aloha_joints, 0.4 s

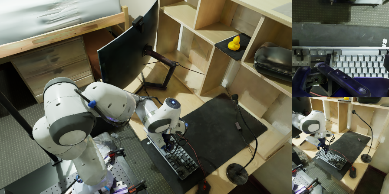R joints -1 -12 -8 -154 -5 136 -7, 367 -64 167, -11 0 -99, 0 100 0, 88. Camera 13 -425 1139, 37 54 -75, 82 -57 0
[-0.026, -0.209, -0.145, -2.694, -0.086, 2.380, -0.127, 1.00]

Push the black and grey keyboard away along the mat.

[-0.055, 0.011, -0.178, -2.930, -0.153, 3.060, -0.096, 1.00]
